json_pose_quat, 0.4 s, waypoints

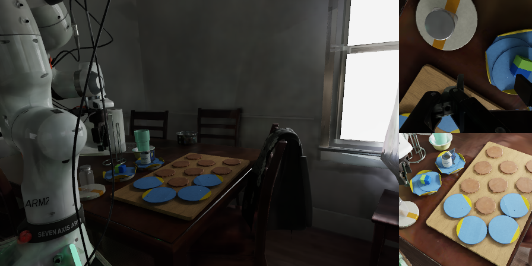R 285 374 176, 3 -1 -100, 64 77 1, 67. Camera -123 -622 437, 69 69 -21, 70 -71 -4
{"arm": {"position": [0.285, 0.374, 0.176], "rotation": [0.017, 0.338, 0.941, -0.002], "gripper": 0.067}}

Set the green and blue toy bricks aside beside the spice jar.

{"arm": {"position": [0.387, 0.409, 0.160], "rotation": [-0.003, 0.519, 0.855, -0.002], "gripper": 0.066}}
